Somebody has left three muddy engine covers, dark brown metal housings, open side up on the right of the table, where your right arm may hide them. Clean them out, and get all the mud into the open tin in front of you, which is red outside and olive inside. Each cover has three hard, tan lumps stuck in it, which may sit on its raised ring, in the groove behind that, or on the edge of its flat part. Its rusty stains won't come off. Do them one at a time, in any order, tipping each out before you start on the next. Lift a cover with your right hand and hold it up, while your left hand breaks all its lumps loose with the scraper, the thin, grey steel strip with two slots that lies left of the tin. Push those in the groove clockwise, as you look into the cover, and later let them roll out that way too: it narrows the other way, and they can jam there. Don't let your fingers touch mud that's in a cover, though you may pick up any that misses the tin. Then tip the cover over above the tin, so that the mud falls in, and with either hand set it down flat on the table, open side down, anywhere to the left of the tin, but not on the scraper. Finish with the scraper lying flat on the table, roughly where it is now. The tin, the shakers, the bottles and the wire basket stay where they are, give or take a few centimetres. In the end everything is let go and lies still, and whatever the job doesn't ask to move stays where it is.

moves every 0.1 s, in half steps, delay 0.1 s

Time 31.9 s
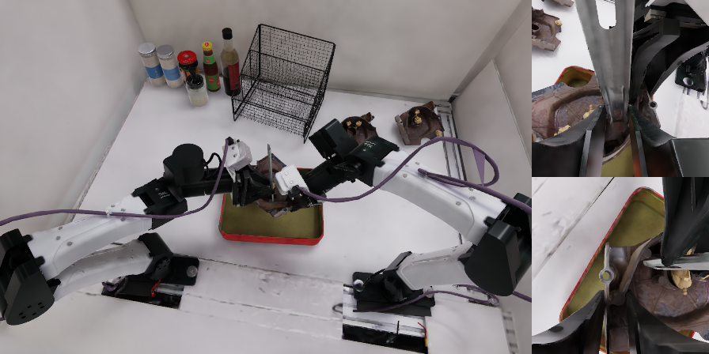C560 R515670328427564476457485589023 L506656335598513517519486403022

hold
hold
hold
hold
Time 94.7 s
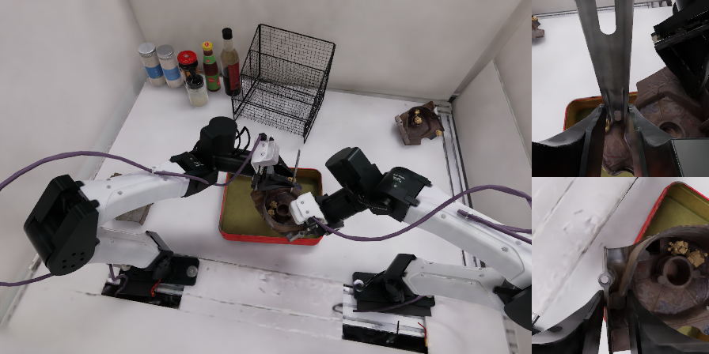C560 R523670314428566480460484590024 L518658340598517487485510402022

R496496499 L504484546510490498490
R495496497 L503484544510488498490
R495496497 L503484542510486498490
R495496497 L503484540512484498490
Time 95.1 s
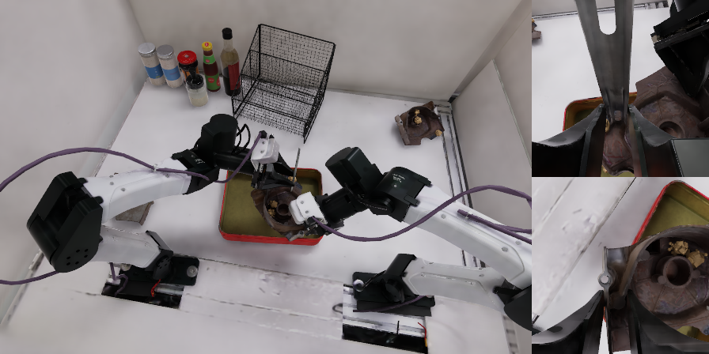C560 R523670314428567480461484591024 L518658341597517485483509402022

R495496497 L503484540512484498490
R497496496 L503484540512484498490
R497496496 L503484540512484498490
R497496494 L503486540512484500490
R499498492 L502488534510486500490
R503502491 L500496524506488501490
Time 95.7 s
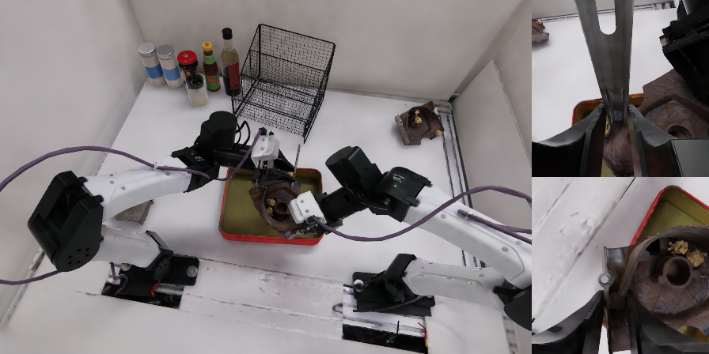C560 R522669314426564479460483590024 L519656345598517490488514402022

R509508505501504494490 L501500494
R510512512503506491490 L504502477494508499490
R510514512502508489490 L502502473492510499490
R510514512502508489490 L502502475494510499490
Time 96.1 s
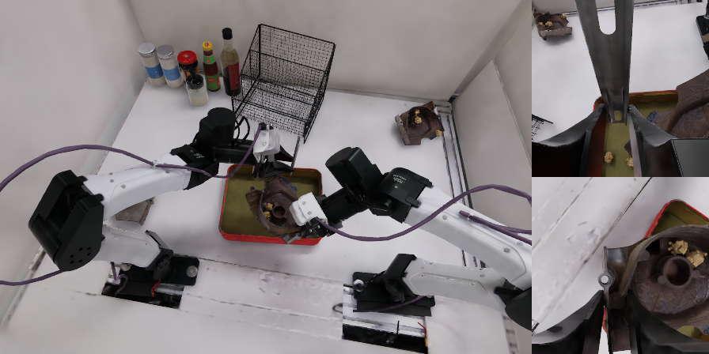C560 R521668312425562476458483589024 L518656350598517498495518402022

R510514512502506489490 L500502478494508499490
R510512511501506492490 L501502480494508499490
R505508507501504494490 L501502482494508499490
R503504504 L500502486496506501490
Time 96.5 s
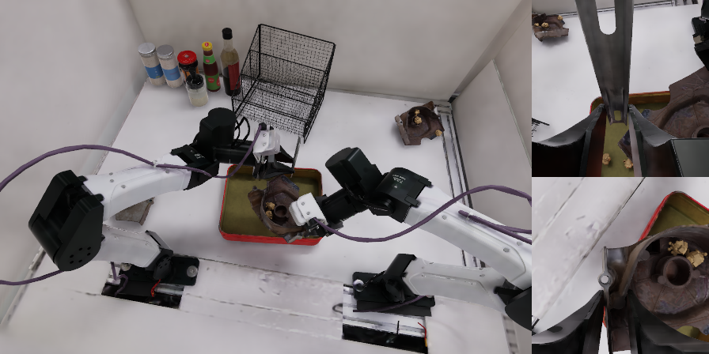C560 R522669313427565478459484590024 L519656348598517496493516402022

L499504492
L499504496
L498504498
L498504500
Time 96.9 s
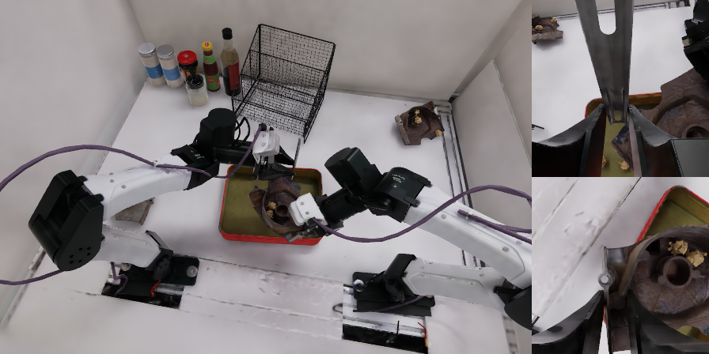C560 R522669313428566479459484590024 L519655347598517493491515402022

L498504500
L498504500
L498504500
L498504500
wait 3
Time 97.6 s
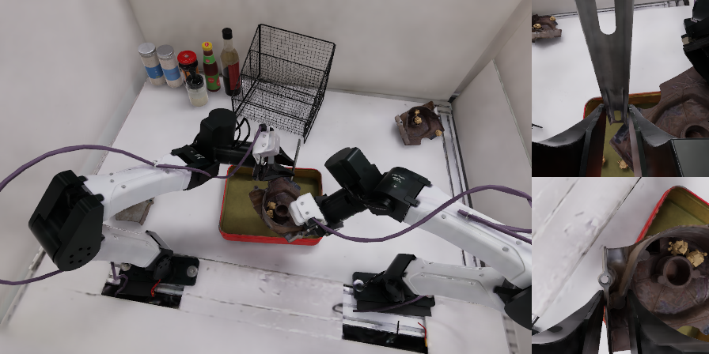C560 R522669313428566479459484590024 L519656347598517493490514401022

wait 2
L500490502
L501480504
L497458509498496502490
L496436513498494502490
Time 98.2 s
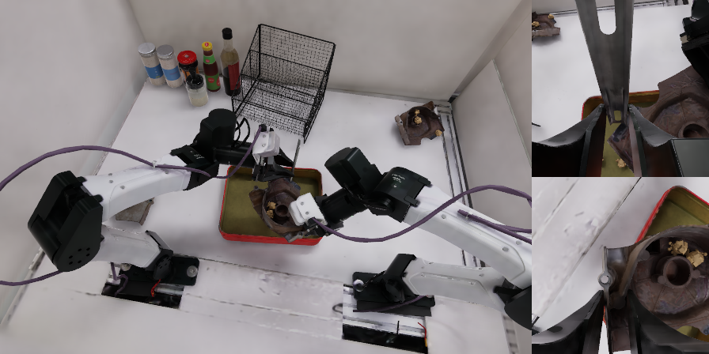C560 R522669313428566479459484590024 L518656346598518493490513401022

L479420522493486507490
L462420527488476512490
L440444530477468522490
L424466533468462530490
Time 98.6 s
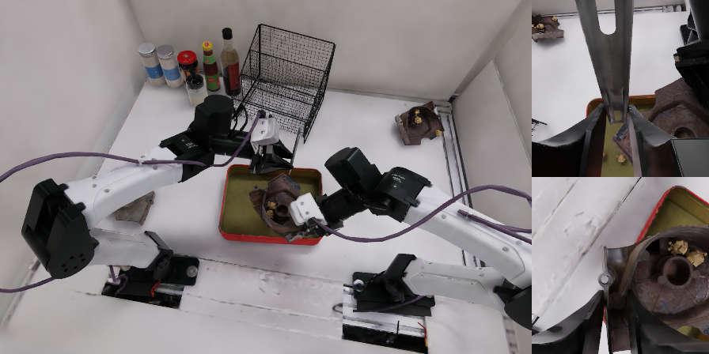C560 R522669313428566479459484590024 L516646347598520495493511401022

L418498530463458535490
L415520524460458537490
R493500497496502503490 L416542516458458538490
R487498496495504505490 L413548513460458537490
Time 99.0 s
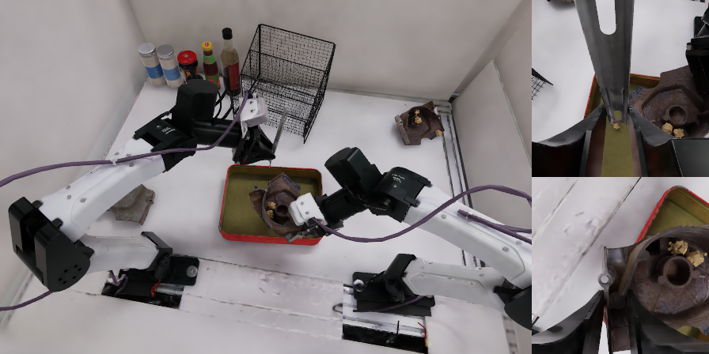C560 R522669313428566479459484590024 L505644351593535509510497401022

R466498493488512512490 L413548513462458537490
R446498493481520519490 L413544513466458536490
R427500488474526525490 L413540513467458534490
R418508483466532528490 L413538513467458534490
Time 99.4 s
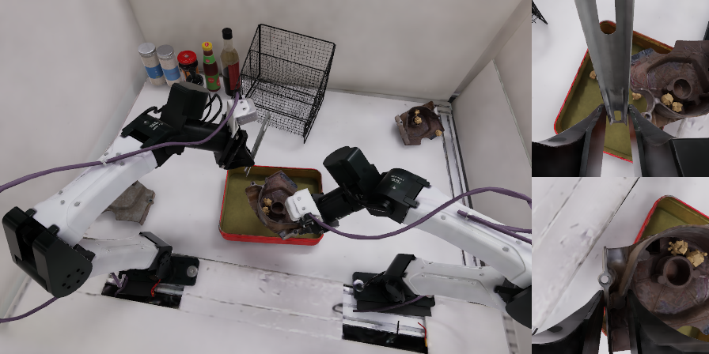C560 R518667313423561481465484592024 L493652352583553517530483406022

R414512484462536529490 L411538511467458534490
R409508491463540531490 L411538511468460536490
R407502500465544530490 L413542513468460536490
R408496507465548532490 L413548513466462538490
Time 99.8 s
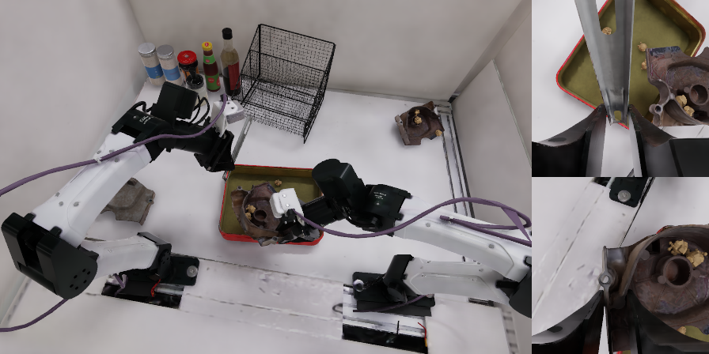C560 R506669309415549481477497597024 L481658352569569522550476417022

R417490514469550536490 L413554513466462538490
R430486520471550535490 L415554512466462538490
R448480529476550537490 L415556512466462538490
R461474535480550536490 L417558514466464538490
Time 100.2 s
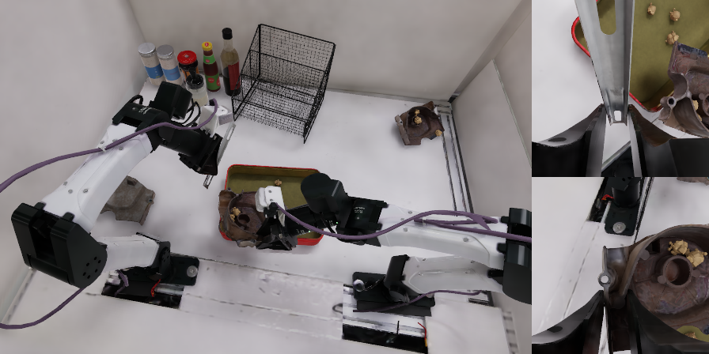C560 R495669307408537489493511599024 L469667353552583520567474431022

R472472537482550538490 L417560514466464540490
R476472537482548536490 L417562512466464540490
R485480531487538529490 L439542508477474530490
R487480533487538529490 L438544506475474531490
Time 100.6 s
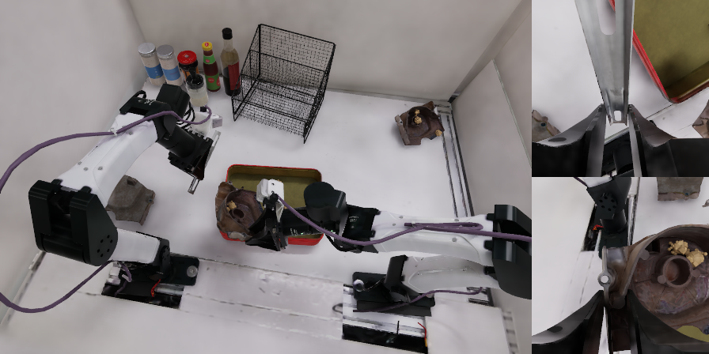C560 R490667309403525502507520598024 L459677355534593512581477446022

R489478532485540529490 L434550505471474533490
R489478532483542531490 L436570505464470539490
R490478536479544532490 L440584502461468543490
R497472543475544533490 L457590499463470543490
